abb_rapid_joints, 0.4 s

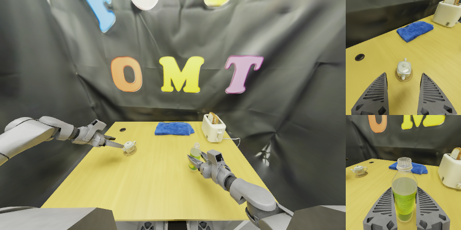R joints -118 -10 -2 -150 -1 -36 15, 274 -110 139, 84 35 -43, 38 -92 0, 69. L joints 86 66 -21 -104 -31 46 -52, 372 398 142, 50 -40 -77, -62 -79 0, 103. Base. Camera -118 26 648, 86 -1 -50, -1 -100 1
T_ROB_R: MoveAbsJ [-118.5,-10.3,-2.1,-150.1,-0.9,-35.5,14.9], vmax, fine, tool0;
T_ROB_R: g_MoveTo 69.5;
T_ROB_L: MoveAbsJ [86.3,66.2,-20.6,-103.8,-30.9,46.5,-52.0], vmax, fine, tool0;
T_ROB_L: g_MoveTo 103.3;
Set_base [0.0,0.0,0.0];

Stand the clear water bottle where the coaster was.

T_ROB_R: MoveAbsJ [-109.4,-10.3,-9.1,-147.2,-3.5,-41.5,12.6], vmax, fine, tool0;
T_ROB_R: g_MoveTo 65.2;
T_ROB_L: g_MoveTo 104.7;
